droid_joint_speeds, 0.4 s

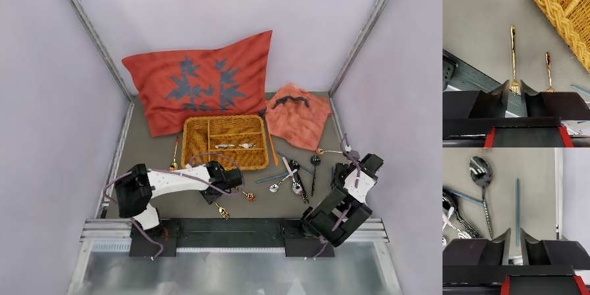R joints -47 68 35 -34 -16 -29, 175 -453 53, 45 -10 -89, -25 -97 -2, 21. L joints -68 94 63 -66 -19 -110, 121 70 68, 26 23 -94, 65 -76 0, 25. Camera -165 -2 963, 50 4 -86, 0 -100 -4

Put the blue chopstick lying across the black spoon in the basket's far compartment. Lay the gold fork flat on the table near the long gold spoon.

[-0.02, 0.09, -0.12, 0.20, -0.02, 0.00, 0.75, -0.01, 0.06, -0.12, 0.17, 0.00, -0.01, 0.71]
